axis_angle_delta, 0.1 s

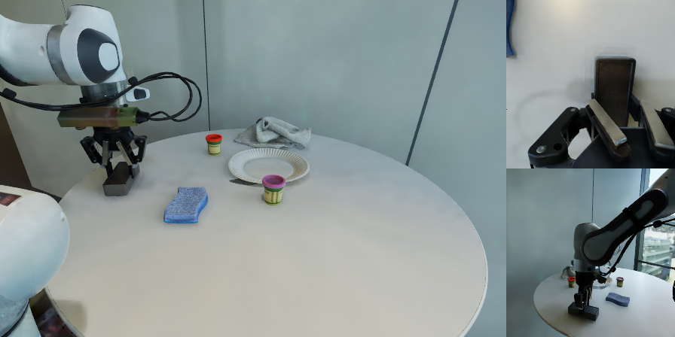R 375 164 31, -1 0 -100, -50 87 0, 47. Camera -62 -350 346, 84 33 -44, 38 -92 3

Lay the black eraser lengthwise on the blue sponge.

position: -0.6 -4.7 3.3; rotation: -0.03 -0.04 -1.00 3.0; gripper: 0.7
